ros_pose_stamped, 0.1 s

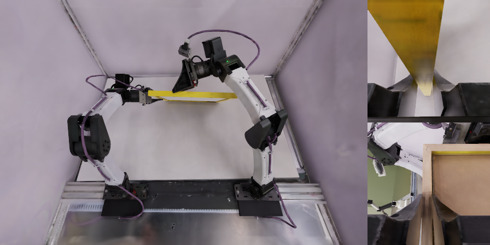R 317 58 370, -23 96 -19, 58 -2 -82, 15. L 415 147 205, 16 -96 -22, -81 0 -58, 21. Camera -120 10 856, 51 3 -86, 1 -100 -3
right_pose: {position: {x: 0.3174, y: 0.0579, z: 0.3698}, orientation: {x: -0.705, y: -0.310, z: -0.113, w: 0.628}}
right_gripper: {position: 0.0145}
left_pose: {position: {x: 0.4148, y: 0.1469, z: 0.2052}, orientation: {x: 0.407, y: -0.668, z: 0.578, w: 0.233}}
left_gripper: {position: 0.0213}

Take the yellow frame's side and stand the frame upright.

right_pose: {position: {x: 0.3210, y: 0.0549, z: 0.3766}, orientation: {x: -0.700, y: -0.295, z: -0.083, w: 0.645}}
right_gripper: {position: 0.0000}
left_pose: {position: {x: 0.4103, y: 0.1478, z: 0.2090}, orientation: {x: 0.409, y: -0.656, z: 0.575, w: 0.267}}
left_gripper: {position: 0.0000}
